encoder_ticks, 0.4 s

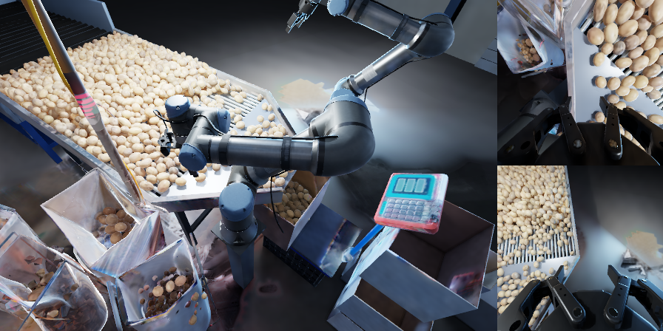R joints -73 -54 -111 -76 82 14, 376 -447 638, 50 1 -87, 1 -100 -1, 87. L joints -60 -47 -139 -84 90 -20, 240 366 380, 1 -1 -100, 75 -66 1, 60. Camera -318 678 1110, 43 -48 -76, -75 -66 -1
1219,1438,782,1184,2986,2208,87,1361,1515,464,1096,3070,1821,60

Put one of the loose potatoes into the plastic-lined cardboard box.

1219,1438,782,1184,2986,2208,87,1312,1497,478,1098,3076,1775,59
